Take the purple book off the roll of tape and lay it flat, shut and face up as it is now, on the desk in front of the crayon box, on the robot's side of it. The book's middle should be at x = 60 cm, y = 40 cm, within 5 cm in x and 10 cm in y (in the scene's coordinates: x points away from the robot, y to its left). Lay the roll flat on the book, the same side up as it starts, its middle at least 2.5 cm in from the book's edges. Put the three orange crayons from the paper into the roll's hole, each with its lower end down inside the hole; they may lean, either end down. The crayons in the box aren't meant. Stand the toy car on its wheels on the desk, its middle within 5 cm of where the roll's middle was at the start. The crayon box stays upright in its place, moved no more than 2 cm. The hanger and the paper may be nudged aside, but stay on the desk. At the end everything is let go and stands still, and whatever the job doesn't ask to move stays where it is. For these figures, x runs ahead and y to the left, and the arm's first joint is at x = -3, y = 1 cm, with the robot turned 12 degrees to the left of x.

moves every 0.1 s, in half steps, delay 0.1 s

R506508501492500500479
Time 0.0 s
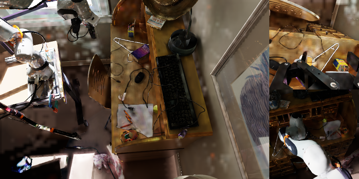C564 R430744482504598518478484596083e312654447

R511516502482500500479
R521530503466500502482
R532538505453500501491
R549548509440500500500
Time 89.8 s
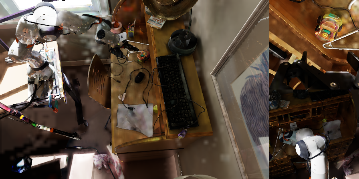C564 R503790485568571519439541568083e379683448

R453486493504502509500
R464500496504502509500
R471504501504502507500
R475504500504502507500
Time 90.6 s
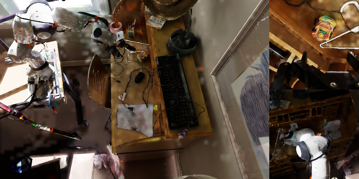C564 R497788484566573519438538569083e374678447

R496498501
hold
hold
R504502501
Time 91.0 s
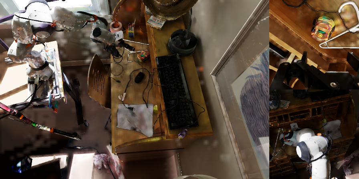C564 R496787484565573519438537569083e373677447

R504502501
R504502501
R504502501
R504502501
R504502501
R504502501
R504502501
R504502501
R504502501
R504502501
R504502501
R504502501
R504502501
R504500501
R504500501
R504498501
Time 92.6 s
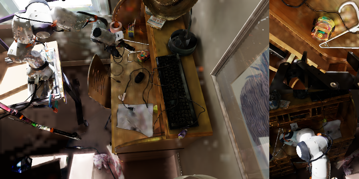C564 R496787484565573519438537569083e373677447

done
